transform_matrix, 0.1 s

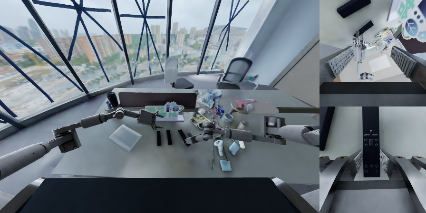R 440 -245 33, 38 13 -91, 32 -95 0, 37. L 491 -27 234, 10 -86 -50, 93 -10 36, 78. Base. Camera 58 -2 811, 73 0 -68, 0 -100 0
right matrix: 0.867 0.317 0.385 0.440 0.290 -0.949 0.127 -0.245 0.405 0.002 -0.914 0.033; gripper: 0.037
left matrix: 0.363 0.926 0.103 0.491 0.504 -0.102 -0.858 -0.027 -0.784 0.364 -0.503 0.234; gripper: 0.078
base: 0.000 0.000 0.000

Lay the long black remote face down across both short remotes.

right matrix: 0.867 0.317 0.385 0.441 0.290 -0.949 0.127 -0.244 0.405 0.002 -0.914 0.043; gripper: 0.000
left matrix: 0.366 0.924 0.106 0.490 0.505 -0.102 -0.857 -0.035 -0.781 0.368 -0.504 0.226; gripper: 0.081
